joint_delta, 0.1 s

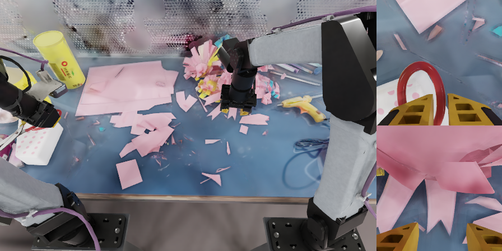R joints 24 114 79 -48 4 33, 360 -123 27, 13 -2 -99, -16 -99 0, 38. L joints 35 89 60 -50 14 60, 270 411 83, 29 -10 -95, -44 -90 -4, 9. Camera -85 11 546, 59 2 -81, 2 -100 -1

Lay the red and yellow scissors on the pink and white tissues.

R500509477533500501499 L497518480508497497513
